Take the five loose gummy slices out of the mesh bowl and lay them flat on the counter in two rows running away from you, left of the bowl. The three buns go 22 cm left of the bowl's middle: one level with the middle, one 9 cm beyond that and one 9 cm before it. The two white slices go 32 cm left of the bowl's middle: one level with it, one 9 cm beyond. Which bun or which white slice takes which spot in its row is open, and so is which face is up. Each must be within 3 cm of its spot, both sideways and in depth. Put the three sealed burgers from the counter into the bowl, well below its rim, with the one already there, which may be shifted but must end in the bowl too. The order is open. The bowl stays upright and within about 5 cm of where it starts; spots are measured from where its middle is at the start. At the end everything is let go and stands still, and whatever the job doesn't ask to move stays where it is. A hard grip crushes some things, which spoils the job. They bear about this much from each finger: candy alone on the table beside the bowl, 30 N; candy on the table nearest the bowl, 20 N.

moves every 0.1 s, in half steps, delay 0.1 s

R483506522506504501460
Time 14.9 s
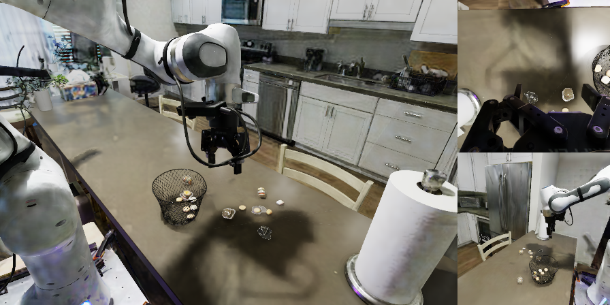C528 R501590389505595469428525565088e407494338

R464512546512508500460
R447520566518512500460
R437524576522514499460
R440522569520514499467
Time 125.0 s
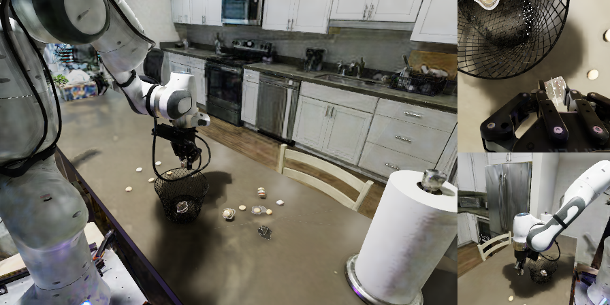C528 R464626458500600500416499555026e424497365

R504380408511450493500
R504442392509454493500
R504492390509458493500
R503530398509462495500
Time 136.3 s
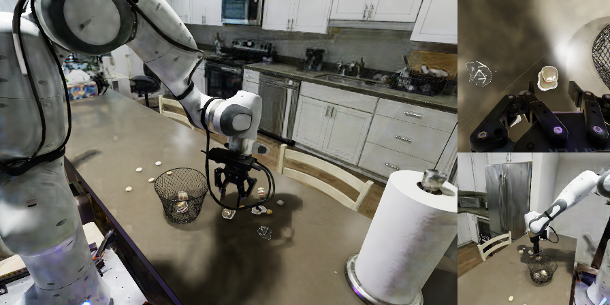C528 R506634413488596475411500546055e440501365

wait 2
R498510498502504498500
R497520494506508497500
R495532491509510495500
R493540491513514494500
R491544493511512495500
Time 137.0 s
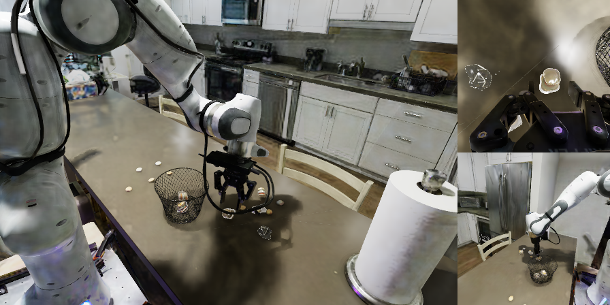C528 R506636411489597477412501547055e439501365

R491546495508510499500
R492538499506508501500
R496534503504508501500
R501526506504508501500
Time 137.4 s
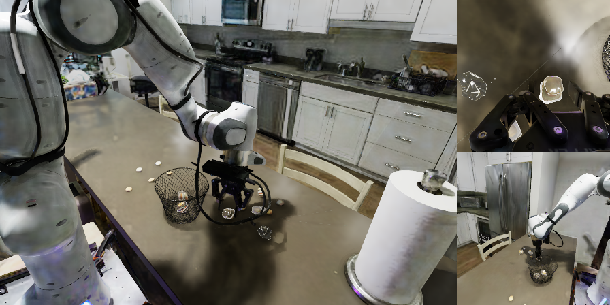C528 R504641409490597480413501548055e440501365

R503522508504508501500
R505516509504506501500
R505514509504506501500
R505514509504506501500
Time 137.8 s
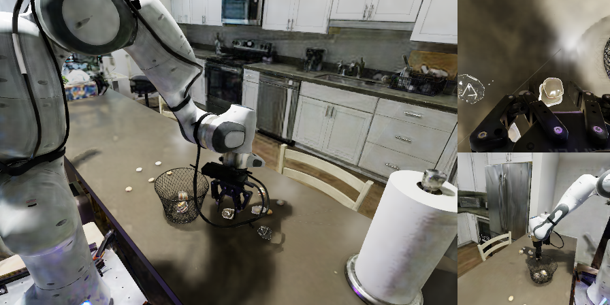C528 R504643409490597480413501549055e440501365

R505514509504506503500
R503512506502506502467
R503510506502504502467
R505504507502502500470
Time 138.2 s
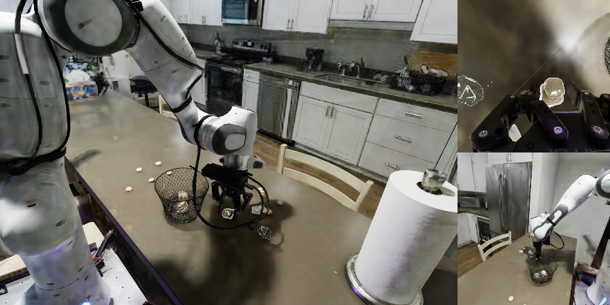C528 R504644409489598481414500551047e441501365

R503500508500500500481
R503498506500500500491
R501496506
hold
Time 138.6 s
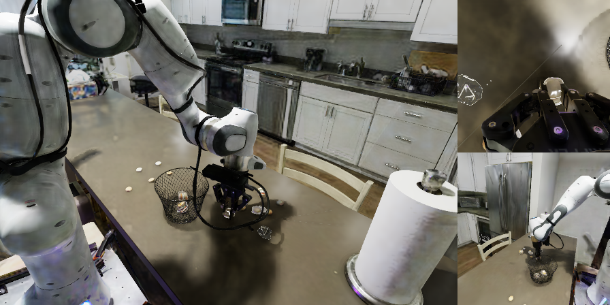C528 R505645410489598482414500551022e442502366

hold
R499498496
R497500496
R497500496
R496500497
R498486500
R500470502
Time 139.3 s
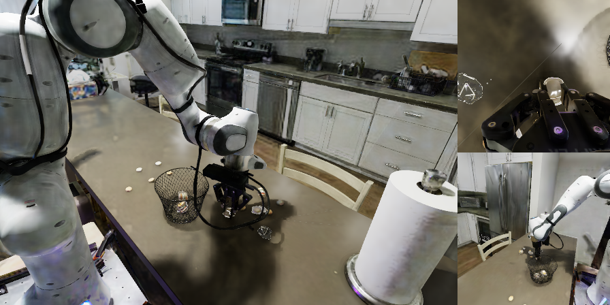C528 R505645410489598482414500552022e442502366

R505442509
R506414513
R505424511
R499446506
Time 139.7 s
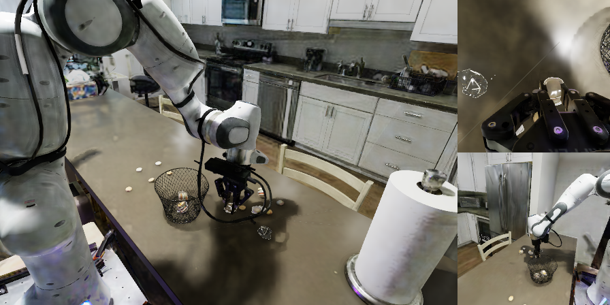C528 R506639411488598481414500552022e440501365

R496470499
R492488497
R492494497
R492494497
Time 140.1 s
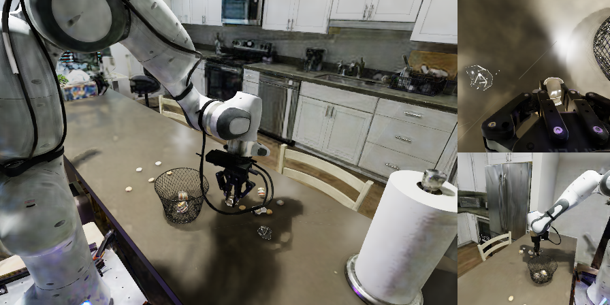C528 R507634412489598481415500552022e438500363

R494494497
R494494497
R494496497
R494496497
R496498499
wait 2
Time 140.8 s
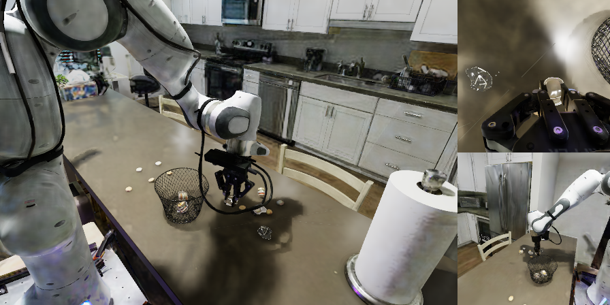C528 R506633412489598482415500552022e437499363

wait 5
R499468506500504500500
R496434514500508500500
R481408520500524500500
R469396524500538498500
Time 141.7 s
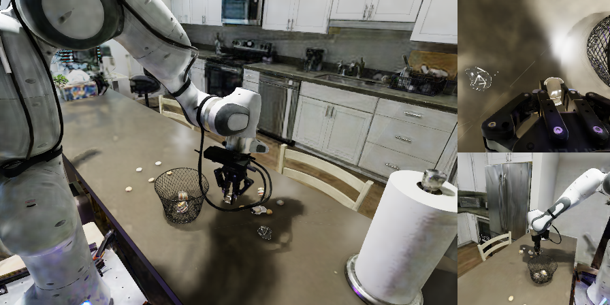C528 R505630413488598482415499553022e435498361

R448404525498550498500
R432416523498554498500
R418438522496556497500
R411454516496556497500
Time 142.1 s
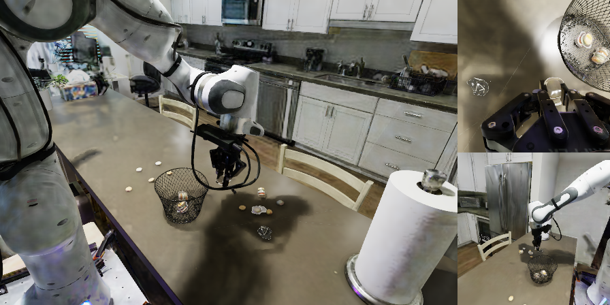C528 R498615417484598486429498570022e427496356

R429474507496544497500
R427488502496544497500
R421496502496548497500
R435500502496540499500
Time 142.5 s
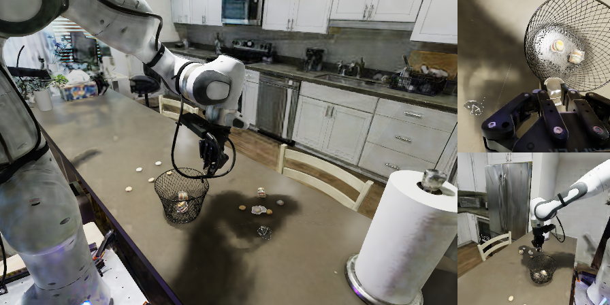C528 R486611420481598489445499584022e420494351

R431508503498542498500
R427516506499546496500
R443518505499540496500
R441530506499542494500
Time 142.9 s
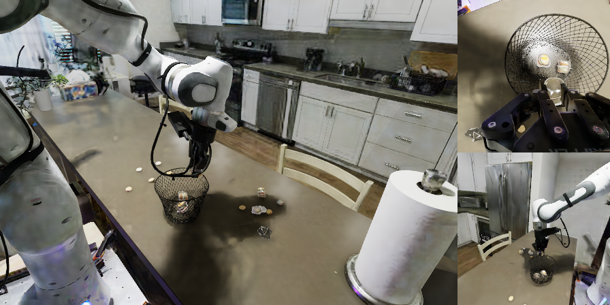C528 R474612421478597492462499593022e415494348

R440542508499546494500
R455538506499540494500
R455550504499542494500
R457558506499546494500
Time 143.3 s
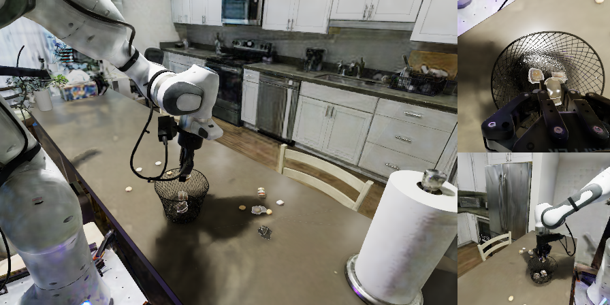C528 R465617422477597496479499598022e412493346

R467550504499540494500
R471562502499530496500
R477568505499524496500
R481574508499520496500
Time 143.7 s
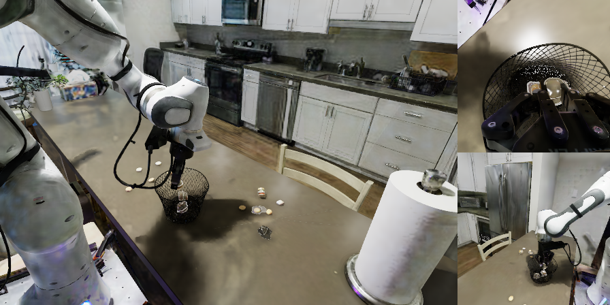C528 R459625422477597499495500600022e411493346

R485564508499516496500
R491560509498512498500
R497552510498510498500
R501548510498508498500
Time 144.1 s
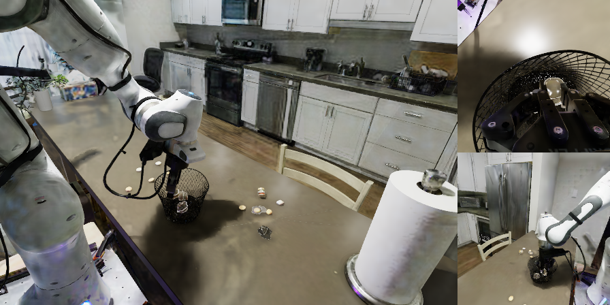C528 R456634422478597500500500600022e414494349

R503542510498506498500
R503538510498506498500
R503532510
R501530510
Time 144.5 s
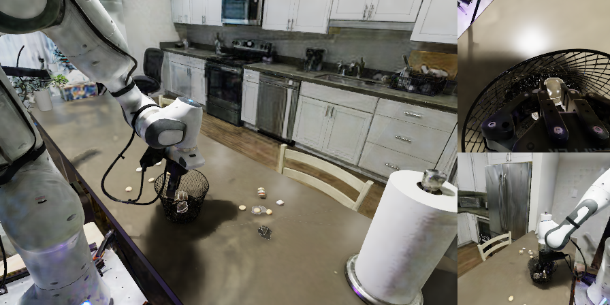C528 R456639422478598500501500600022e417494353

R501530510
R501530510
R501524510
R503518510
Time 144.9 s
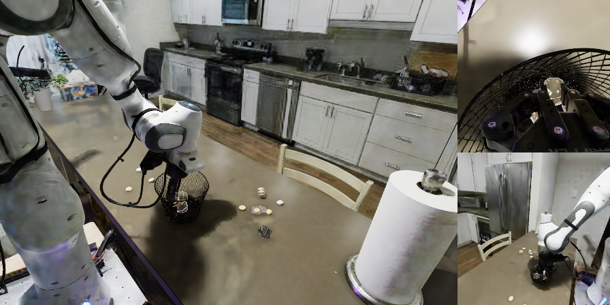C528 R455642422478598500501500600022e419494355

R503512510
R503510510
R503508510
R503508510
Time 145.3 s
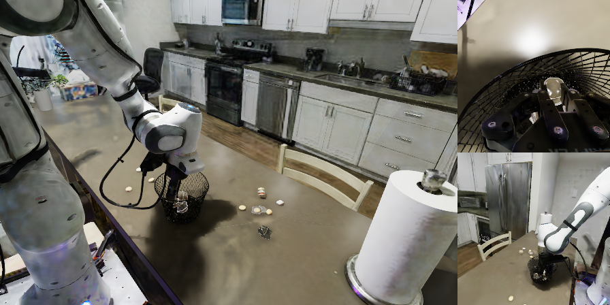C528 R455643422478598500501500600022e419495356

R503508508
R501506506500504500520
R501504504500502500520
R501500504500502500517
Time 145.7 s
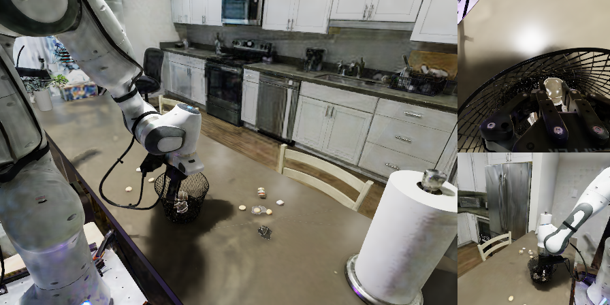C528 R456644423479598500503500600030e420495357

R502498502500500500507
R502498502
hold
hold
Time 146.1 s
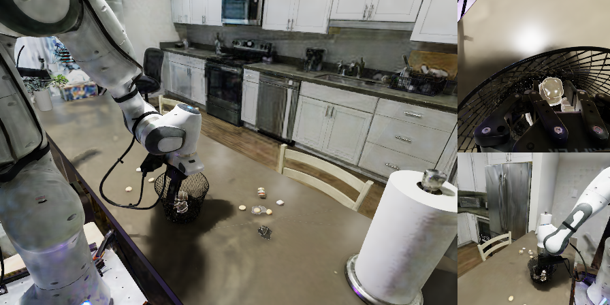C528 R456644423479598501503500600043e420495357

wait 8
R508462499
R518424498
R533382498
R547350492501502496500
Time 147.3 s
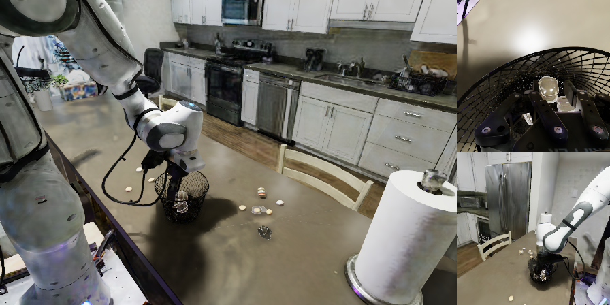C528 R457638425477597500502500600043e418494354

R566340491499504492513
R574342488500506488513
R594368494498506488510
R611392501496506487500
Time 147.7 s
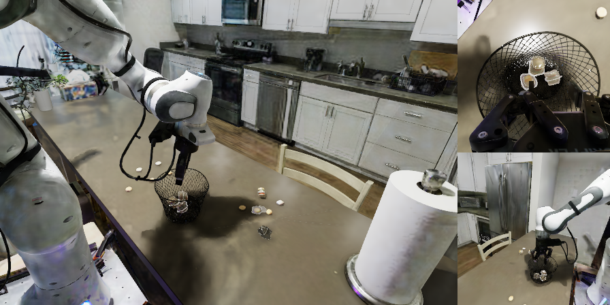C528 R465618426480598502503498600055e411493346

R614436505495506491500
R614470509495506493500
R609496512493506495500
R581508511492504497500
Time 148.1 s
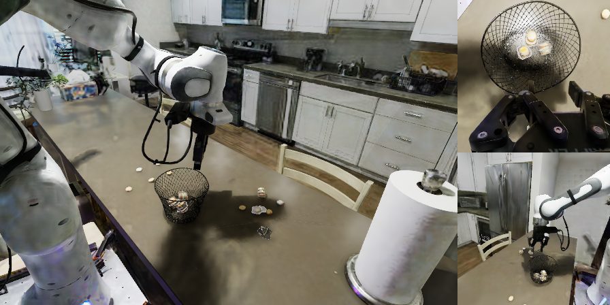C528 R481606428487599503506497600056e412494346

R581516515494502497500
R584520517495502495500
R598524519495502493500
R583520515497502494500
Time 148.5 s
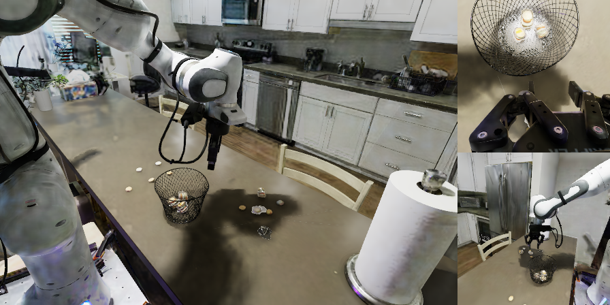C528 R491608430488599502507499600056e420494352

R587526515497504494500
R590530518497504494500
R600534521497504492500
R582528517499502492500
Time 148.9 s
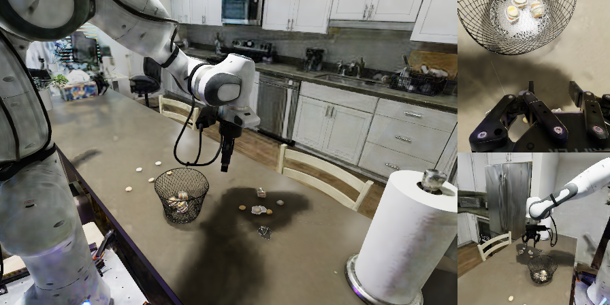C528 R502611433490599501508500600056e428496358

R584534517499504492500
R588536518497502492500
R596540519497502492500
R581532517497502492500
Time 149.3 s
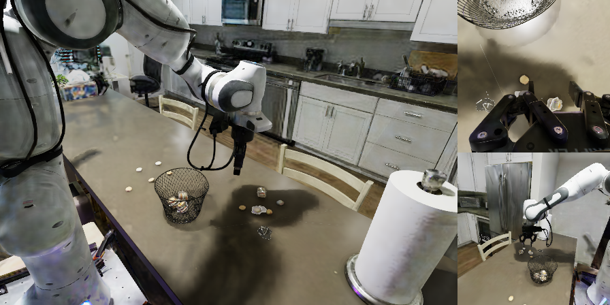C528 R513616436492600501509499600056e436499363

R582540517497504492500
R584542517497504492500
R584542517497504492500
R579540516499504492500
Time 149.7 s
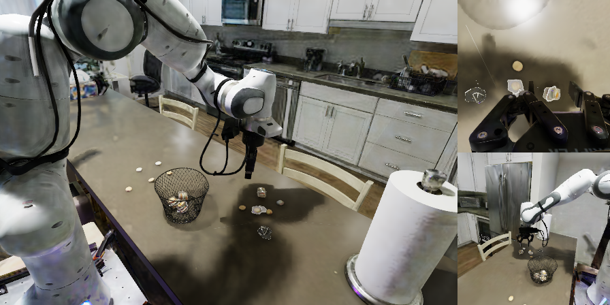C528 R523622439495600501510500600056e444503368

R567538513499502492500
R555536509499502494500
R544530506497502494500
R538526503497502494500
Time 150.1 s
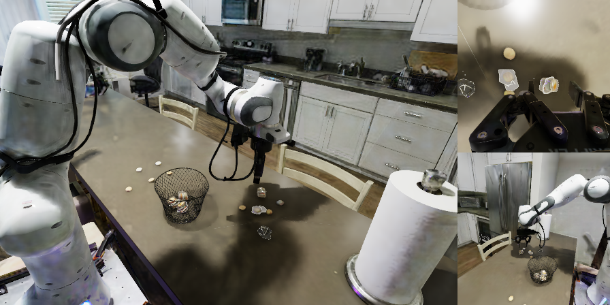C528 R530628441496600501511500599056e450507372

R534520502497502494500
R530518502499500494500
R528516500499500494500
R528516500499500494500
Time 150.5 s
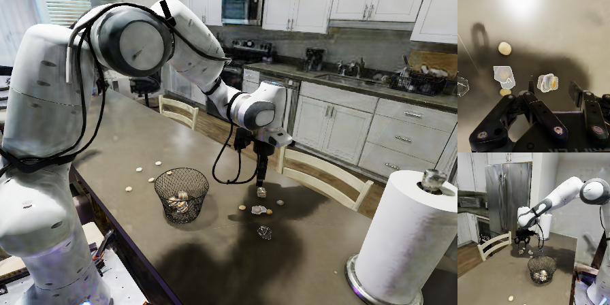C528 R533631442497600500511500599056e452510374

R529516498499500494500
R525510497499500494500
R521506497
R519502496
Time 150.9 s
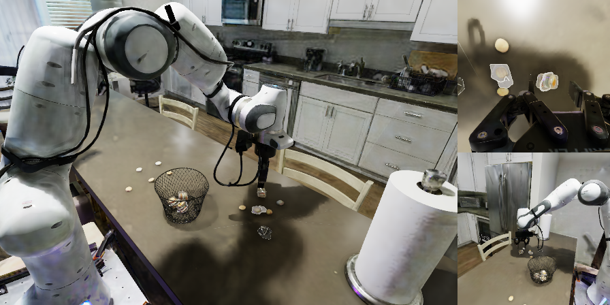C528 R534633442497600501512500599056e454511375

R517500496
R517500496
R513500496
R508500497
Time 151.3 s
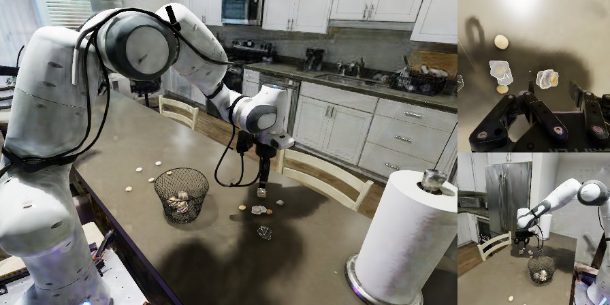C528 R536633442499600500511500599056e454511375

hold
hold
hold
hold
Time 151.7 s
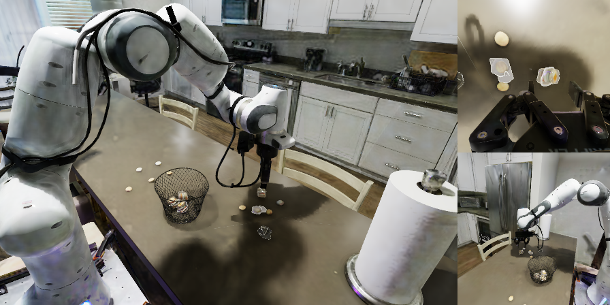C528 R537633441500600500512500599056e454512375

R498510502500502500500
R498520502500504500500
R497534504500506500500
R496540503500506500500
R496534503
R494530501
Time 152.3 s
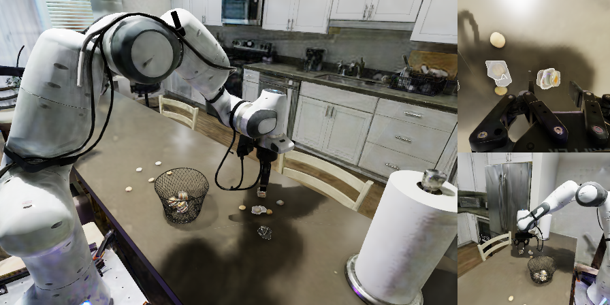C528 R537637442500600500514500599056e456513376

R494524501
R496520499
R494518499
R494514497
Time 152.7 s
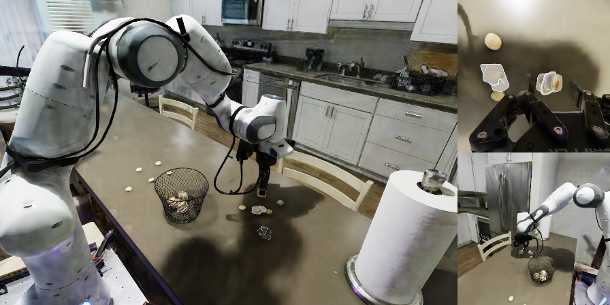C528 R537642442500600500515500599056e457515377

R494514497
R494516497
R494514497
R494510497
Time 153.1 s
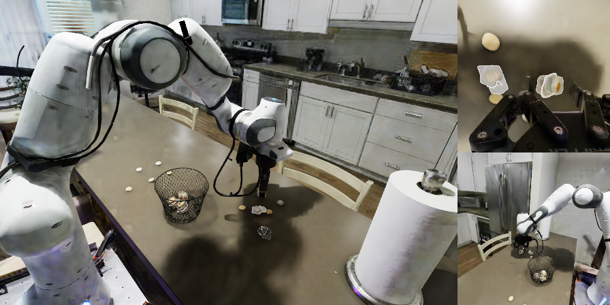C528 R537643442500600500515500599056e458515378

R494504497
R494500497
R494498497
R494498497498502500460
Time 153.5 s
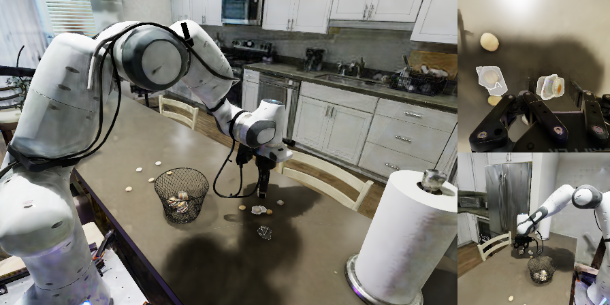C528 R537644442500600500515500599056e458516378

R494498497498502500460
R494498497498500500460
R497498496500500502470
R497498496500500502479
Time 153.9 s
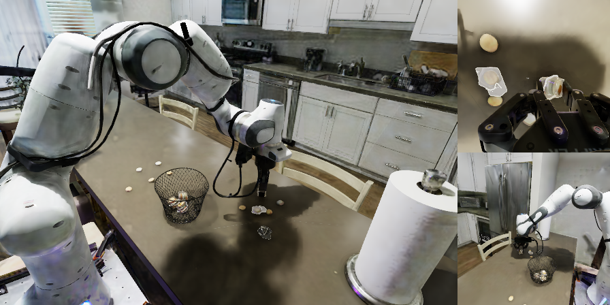C528 R536645443500600500515500599028e458516378

R497498496500500502487
R497498496500500502487
R497498496500500502487
R497498496
R497498496
R496498497
R496498497
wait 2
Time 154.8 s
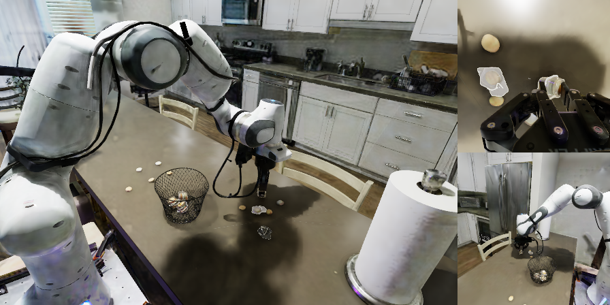C528 R536644442500600499516501599025e458516378

hold
hold
hold
R499498504
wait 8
R500466500
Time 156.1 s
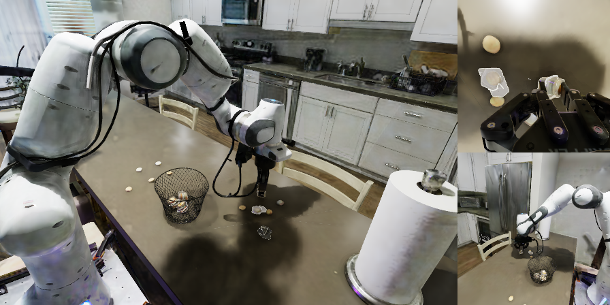C528 R536644442499600500516501599025e458515378

R500428500
R496388499500494498490
R494360499501492496490
R484350496501488496490
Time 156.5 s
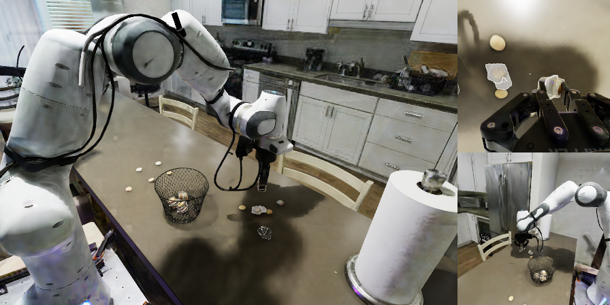C528 R536635442499600499514501599025e454512376

R477350491501488496490
R460360485499488496490
R444372479499488496490
R429404472499490496490
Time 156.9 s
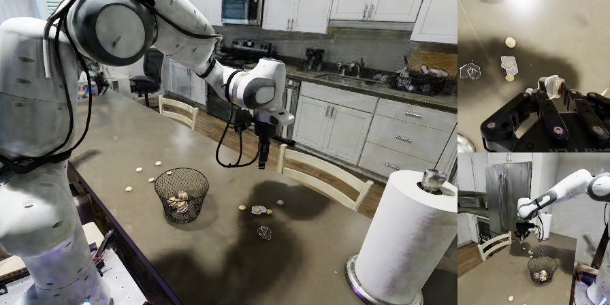C528 R531609441501600500507500600025e444503368

R420432467499490496490
R416452465499492496490
R410474462499492496490
R406486461499492496490
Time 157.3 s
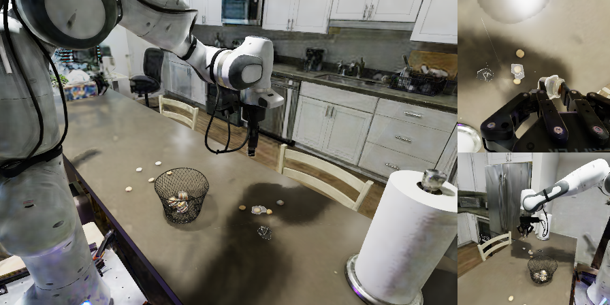C528 R521599438502600500503500600025e434498361

R404492463499492496490
R406502463501492496490
R408508466503492494490
R409514468503494494490
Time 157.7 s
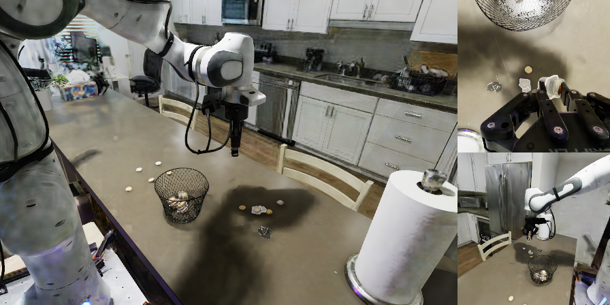C528 R507598433501600498499502600025e424495354

R413524470505494493490
R417534473505494493490
R421538475505494491490
R428550478507494491490
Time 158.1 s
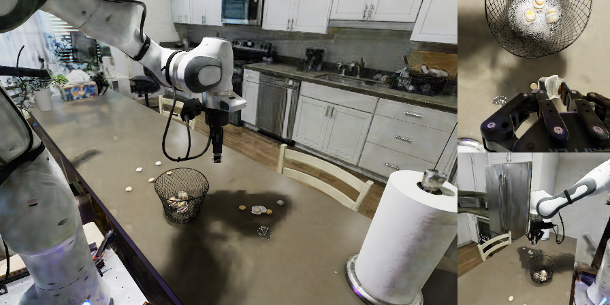C528 R493602428502600497494503600025e414494348

R436560481507494491490
R442566484507494493490
R453576490507496493490
R464582495507496493490
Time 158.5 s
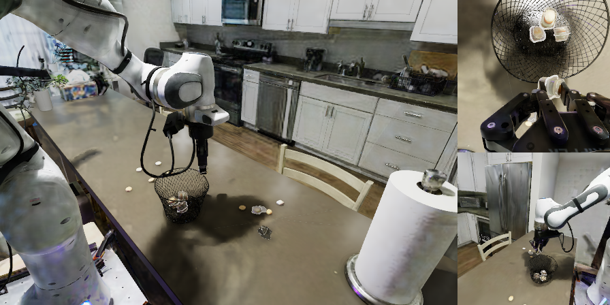C528 R482611423503600498489503599025e409494344

R472586500507496495490
R481590506505496495490
R489590511504498497490
R494586515504498497490
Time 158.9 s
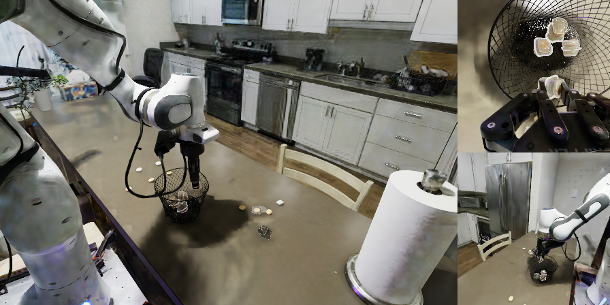C528 R477624421505600499486502599025e410494345

R500574516
R506562517
R508550517
R510542517503502494490
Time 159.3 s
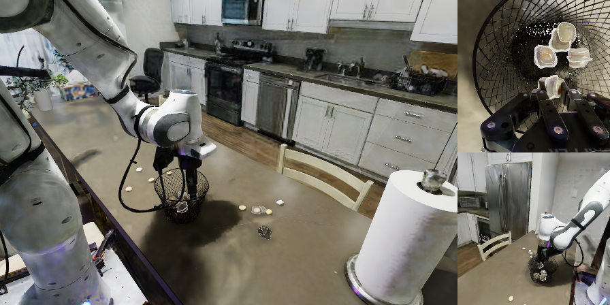C528 R475634420504600500485501599025e415494350

R512536518503502494490
R512530516503502494490
R512528516503504494490
R512526514503504494490
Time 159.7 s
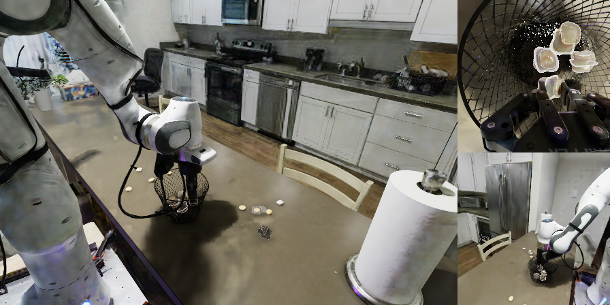C528 R475639421504600500484501599025e419494354

R512526514503504494490
R511524511503504494490
R510518513503504494490
R510512513503504494490
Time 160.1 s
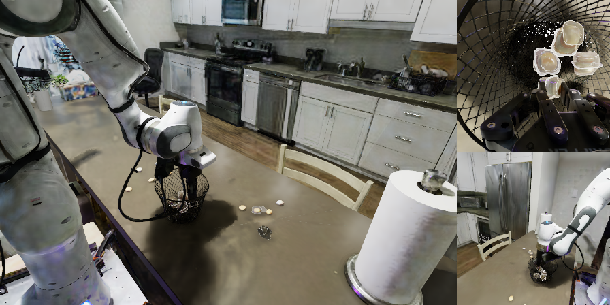C528 R475642421504600500484501599025e421495356

R510508513503504494490
R512506514503504494490
R512504514503502494490
R512504514503502494490
